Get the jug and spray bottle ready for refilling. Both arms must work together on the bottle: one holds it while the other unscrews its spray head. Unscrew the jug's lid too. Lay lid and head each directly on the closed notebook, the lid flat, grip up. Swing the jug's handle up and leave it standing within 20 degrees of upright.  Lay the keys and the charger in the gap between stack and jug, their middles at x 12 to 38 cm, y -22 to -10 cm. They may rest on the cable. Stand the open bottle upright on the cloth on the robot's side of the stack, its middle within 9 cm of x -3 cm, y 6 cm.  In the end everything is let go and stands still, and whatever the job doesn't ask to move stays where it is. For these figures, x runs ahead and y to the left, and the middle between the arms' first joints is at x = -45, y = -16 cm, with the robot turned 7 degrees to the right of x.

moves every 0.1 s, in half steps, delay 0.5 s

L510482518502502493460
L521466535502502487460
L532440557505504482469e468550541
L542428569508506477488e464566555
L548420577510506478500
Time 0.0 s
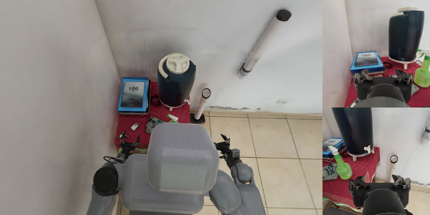C564 R586775333481557580598502522090e596708182 L453776338520529594598501479090e421723187

L551420579508506479500
L553418580509506481500
L553418580510506484500
L555420579510508484500e501586613
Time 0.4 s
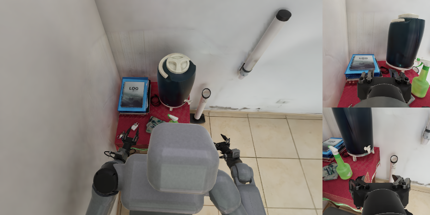C564 R586775333481557580598502522090e596708182 L459767348526524594596488476049e419732194

L557422579511508486500e497576622
L559430578510508491500
L562430580508508493500
L562432580509508495500e504544643
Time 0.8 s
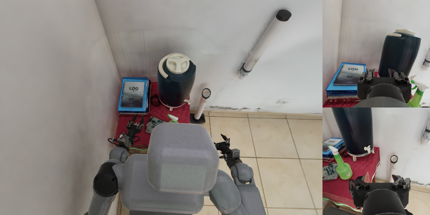C564 R586775333481557580598502522090e596708182 L469752364532516593593477472048e419750211

L564430579511508497500e492528647
L565438577511508503500
L565438578509508503500
L556448567509508503500e493492623
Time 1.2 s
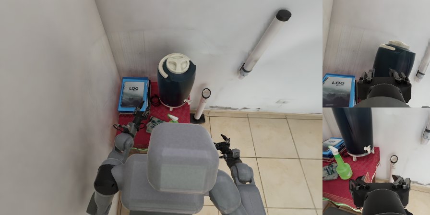C564 R586775333481557580598502522090e596708182 L481737380538508592589472465048e421764236

L546458555508506506500e472480607
L542470550507504508500
L533476532506504505500
L531478533506504507500e482476564
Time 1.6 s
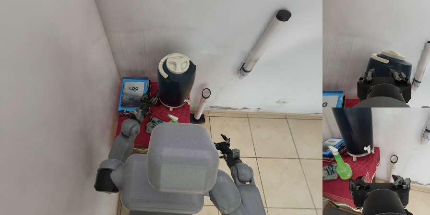C564 R586775333481557580598502522090e596708182 L494724396543501590587474459048e422769263

L540472542507506510500e476466580
L544466549510506512500
L531480534506504507500
L531480534507504508500e490468557
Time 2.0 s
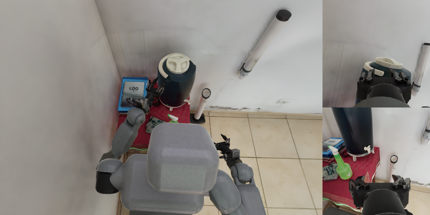C564 R586775333481557580598502522090e596708182 L502716406546498589587480454048e421766284

L540474542508504512500e487456573
L542466548511504515500
L533480532507504510500
L533480534508504512500
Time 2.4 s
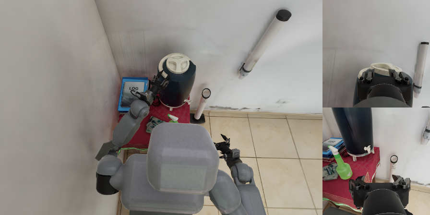C564 R586775333481557580598502522090e596708182 L510710414550496587586489450048e420760299

L542476542512506517500e494446564
L546468549514506519500e494434571
L529484535508504514500
L531486533509504516500
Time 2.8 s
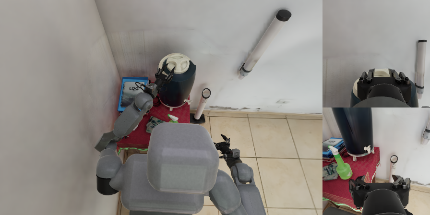C564 R586775333481557580598502522090e596708182 L516705421552495585585498448048e419753310

L542480542515506521500
L539474540514506519500
L538480543515504523500e505434551
L545476547519506528500e508424554
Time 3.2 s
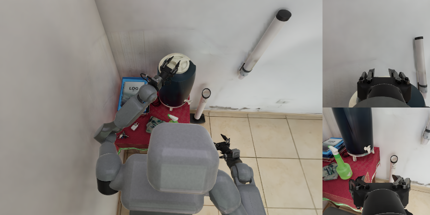C564 R586775333481557580598502522090e596708182 L525700430556495582582514445048e420743322

L531484533515504521500
L526488532514504519500
L538490537519508528500
L539478540524508530500
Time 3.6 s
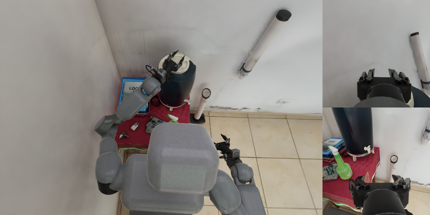C564 R586775333481557580598502522090e596708182 L533695437560494580577529444048e422734330

L533482540524506530500
L532490536522508531500
L529490535522508531500
L524492532524506530500
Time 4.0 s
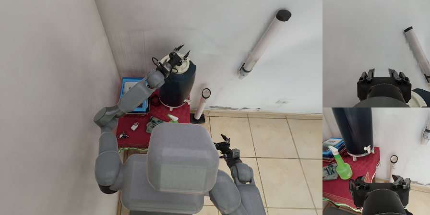C564 R586775333481557580598502522090e596708182 L540692444565495576567550445048e424722337

L523494529526508530500
L520496525524510530500
L516496524523508529500
L513496521525508528500
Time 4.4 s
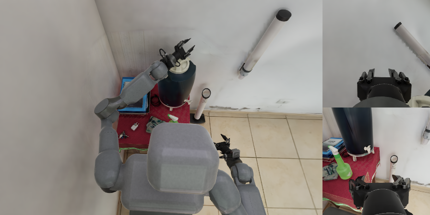C564 R586775333481557580598502522090e596708182 L548688451571498571550572452048e428710343

L513502517525510528500
L509500516525510528500
L507500515525510528500
L504502513525510528500
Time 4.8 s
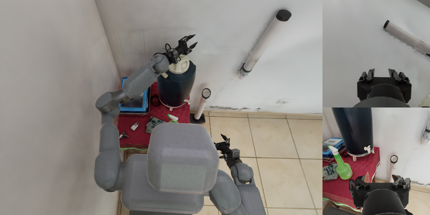C564 R586775333481557580598502522090e596708182 L553686456576501565527590467048e433700347

L502504512525512528500
L500502508525512526500
L497502509526512525500
L495506506526514525500
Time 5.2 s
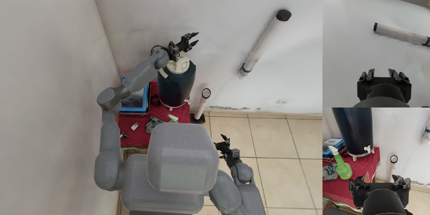C564 R586775333481557580598502522090e596708182 L555686458580504559508598482048e435693348

L491506505525512526500
L489506503526514524500
L491504498526516524500
L485512498525514526500
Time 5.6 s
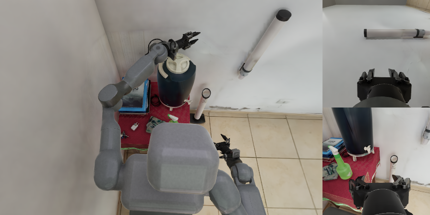C564 R586775333481557580598502522090e596708182 L556687459585510551486599504048e438686349

L484506496526514524500
L482510495526516524500
L479514492524518524500
L474510491524516524500
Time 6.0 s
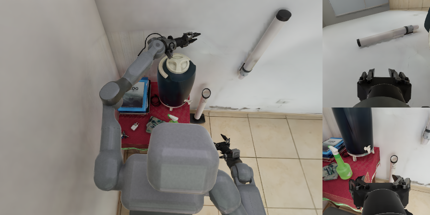C564 R586775333481557580598502522090e596708182 L555688458588517544470592525048e440681349

L474510491526516524500
L473512487526518524500
L467516487524518524500
L464514484524520524500
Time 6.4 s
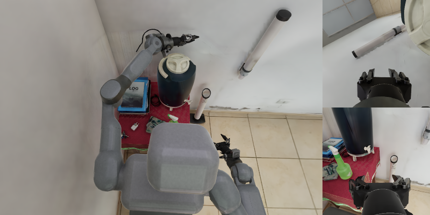C564 R586775333481557580598502522090e596708182 L552690456590524537461581544048e441677348

L460514485524518524500
L459514483523518522500
L460514477523520522500e489464491
L457518475524522524500e486464489
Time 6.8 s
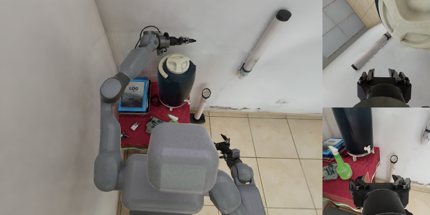C564 R586775333481557580598502522090e596708182 L546693452590534528456561566048e440672348

L453522475525522526500
L450520473521520523500
L449518469521520523500
L453518470521520521500
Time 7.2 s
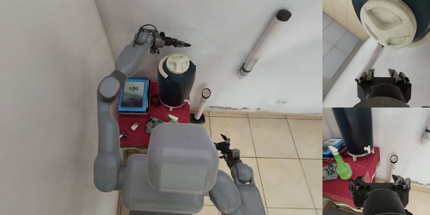C564 R586775333481557580598502522090e596708182 L539696448588542523458543580048e438667346

L460516472516518518500
L470514478510514514500
L474508483509510510500
L477508486509508510500
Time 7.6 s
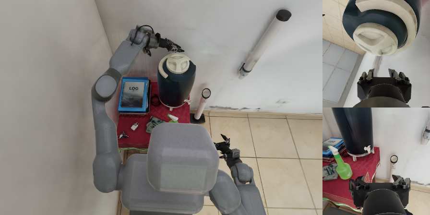C564 R586775333481557580598502522090e596708182 L528700442581555518467519593048e433660344

L479506487507508508500
L486506488504506505500
L488504495503502503500
L490504495504504505500
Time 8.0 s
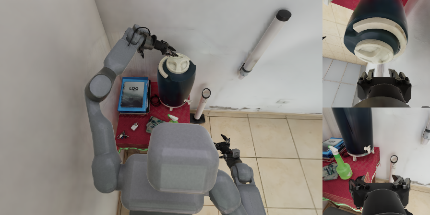C564 R586775333481557580598502522090e596708182 L522702438578561515475508596048e430656342

L489504493506504505500e487504498
L488504493506504505500e482504497
L491502490503504503500
L498504492
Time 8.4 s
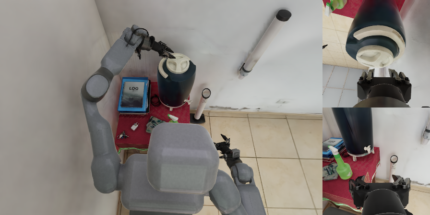C564 R586775333481557580598502522090e596708182 L519704436576564514479503598048e427655340

hold
hold
hold
hold
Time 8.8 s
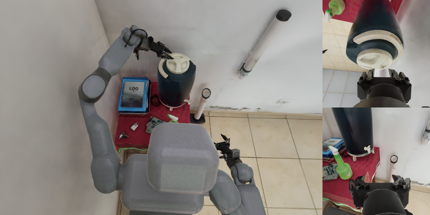C564 R586775333481557580598502522090e596708182 L517704435574566514481500598048e425654340

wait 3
L510514499
L520528498
L520540496
L515542495
L508534498
L504526499
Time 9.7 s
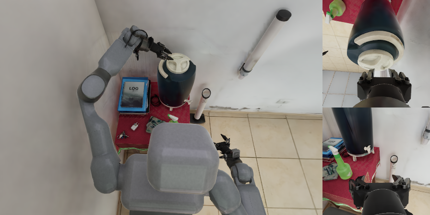C564 R586775333481557580598502522090e596708182 L517706435574566515481499598048e425655340

L499514496498488507500
L495508491496476514500
L498504480494474516500
L501506477492476515500
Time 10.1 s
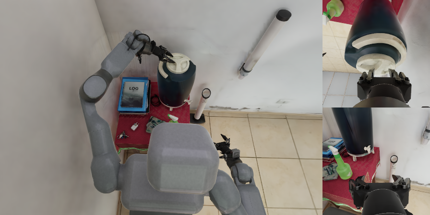C564 R586775333481557580598502522090e596708182 L520712434574566514482499598048e425656340

L503506476493476512500
L503506476493474511500
L506508471492476509500
L508508470492476509500e514462483
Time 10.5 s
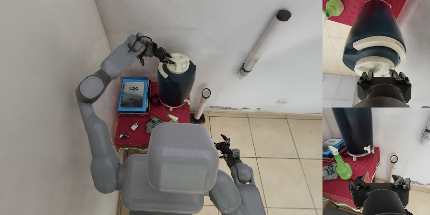C564 R586775333481557580598502522090e596708182 L518714434565572524467499594048e423653338

L510510470492476507500e522454483
L512510471493476506500
L511512476495476504500
L511508476495476504500e528462483
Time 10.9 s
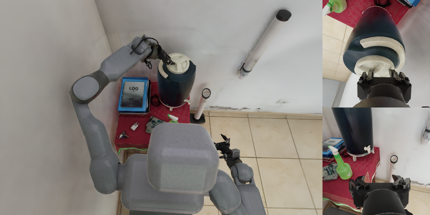C564 R586775333481557580598502522090e596708182 L517713433554577535448498585048e421647335

L515508474496476501500e536456481
L513506479501476502500
L506506486502474501500
L512504486502474499500
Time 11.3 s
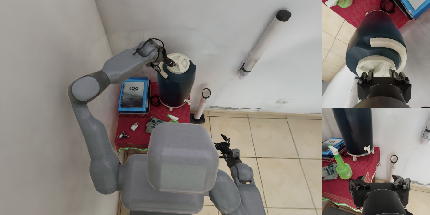C564 R586775333481557580598502522090e596708182 L518713429542580543429500571048e425639331

L516504485503474497500
L516504485505474496500
L512504486502488499500
L510504491
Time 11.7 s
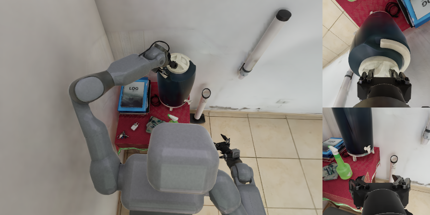C564 R586775333481557580598502522090e596708182 L519714426533580551416500555048e430634329

L505504496
L503504497
L503504497
L503504497
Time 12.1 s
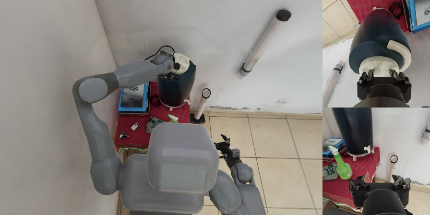C564 R586775333481557580598502522090e596708182 L521714425527578557410499543048e433632328

L503504497
L503504497
L501504498
L501504498
L501504498
L501502498
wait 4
L499502498500500500460
L499502498500500500460
L501502498500500500464
L500502500500500500479
L498502501500500500479
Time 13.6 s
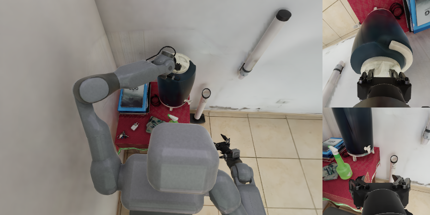C564 R586775333481557580598502522090e596708182 L522714425527578557410500543048e433631328

L498502501500500500479
hold
hold
hold
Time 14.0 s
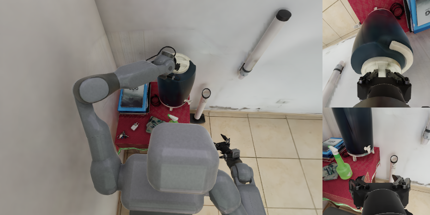C564 R586775333481557580598502522090e596708182 L522714424527578557410500543023e433631328

hold
L498494501
L498488501
L498474501
L499460502
L499444502e488496493
L501432504e487494491
L500432508503490497490
L489436518504480499490
L466450525504472499490
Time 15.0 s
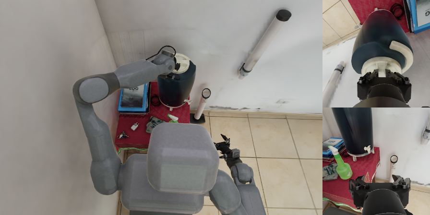C564 R586775333481557580598502522090e596708182 L522712424527579556410500543022e433631328

L441466532506464498490
L427484537506468500490e480508504
L429494534506476498490e469518507
L430500532503478497490
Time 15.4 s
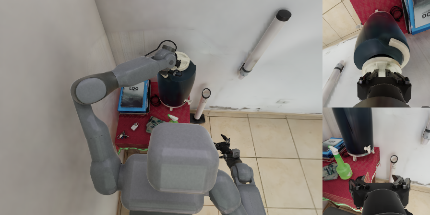C564 R586775333481557580598502522090e596708182 L521704423523580556407500538022e433630327

L451496523504486499490
L451496525506486498490
L438502529506480498490
L424508531504478501490e471522509
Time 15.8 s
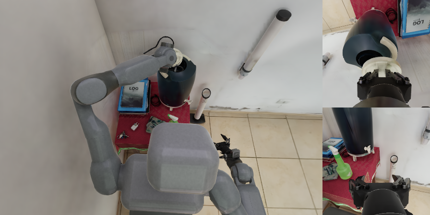C564 R586775333481557580598502522090e596708182 L507704429510579560401500516022e432630326

L447502524504486501490e476520509
L454506522504484499490
L446512523504480499490
L433522527504478501490
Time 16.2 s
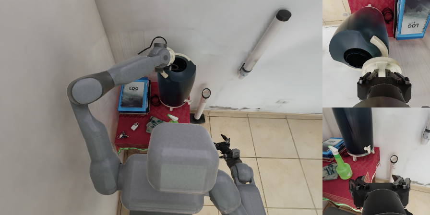C564 R586775333481557580598502522090e596708182 L498706432505578562400501506022e428632327

L448510522504484501490
L458518515504486501490
L454530514504482501490
L446548508501482502490e486530515
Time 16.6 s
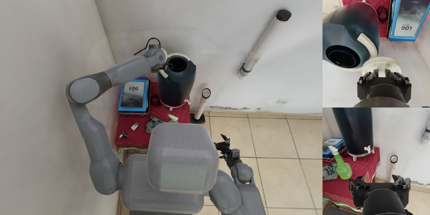C564 R586775333481557580598502522090e596708182 L487712435497578562400500495022e425635329

L462528507502488501490e485524511
L473528506504490499490
L476538503504490499490
L466554498501488502490
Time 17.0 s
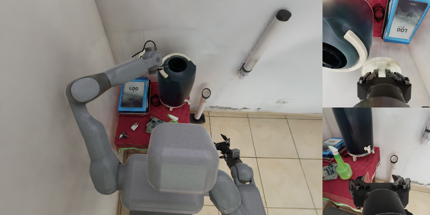C564 R586775333481557580598502522090e596708182 L477721437489578562402500482022e423639331

L473534502502490501490
L476532503502492501490
L473542502502490501490
L468558499502488499490
